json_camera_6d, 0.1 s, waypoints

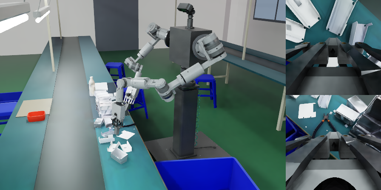R -130 108 2093, -33 93 -16, -81 -19 55, 0. L -178 252 1831, -10 95 31, -69 -29 66, 0. Camera 915, 0 -94 -34
{"right": {"position": [-0.130, 0.108, 2.093], "rotation": [-0.477, -0.312, -0.821, -0.815, -0.193, 0.547], "gripper": 0.000}, "left": {"position": [-0.178, 0.252, 1.831], "rotation": [-0.715, 0.148, -0.683, -0.691, -0.291, 0.661], "gripper": 0.000}}

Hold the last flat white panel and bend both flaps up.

{"right": {"position": [-0.130, 0.108, 2.093], "rotation": [-0.478, -0.313, -0.821, -0.814, -0.192, 0.548], "gripper": 0.000}, "left": {"position": [-0.135, 0.262, 1.871], "rotation": [-0.520, 0.293, -0.803, -0.854, -0.182, 0.486], "gripper": 0.000}}
